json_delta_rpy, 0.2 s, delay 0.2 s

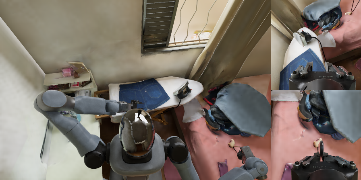R 14 -775 340, 40 -41 -82, 6 -88 46, 7. L 361 -77 481, 32 -72 -61, -87 3 -49, 34. Camera -152 16 1485, 55 -4 -83, -7 -100 0

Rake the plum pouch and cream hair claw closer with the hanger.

{"right": {"position": {"x": -0.2, "y": 12.3, "z": 2.9}, "rotation": {"roll": 0.9, "pitch": 0.1, "yaw": -0.1}, "grip": 0.00}, "left": {"grip": 0.34}}
